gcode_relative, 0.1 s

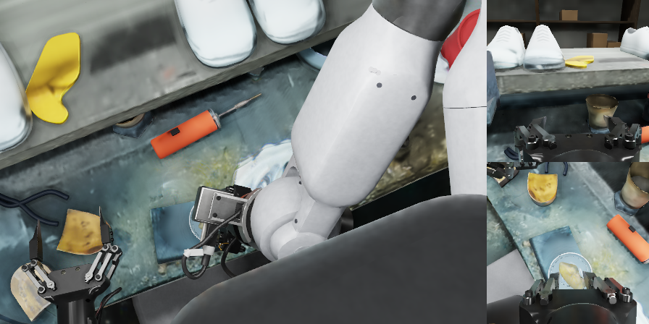R 224 3 95, 22 28 -94, 85 -53 4, 35. L 293 194 157, 95 -16 -27, -16 -99 3, 88. Camera 118 -4 1024, 18 -7 -98, -36 -93 0

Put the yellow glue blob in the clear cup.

T1 G91 G1 X-0.6 Y-0.4 Z-2.9 A0.0 B0.2 C-0.2 S10.2
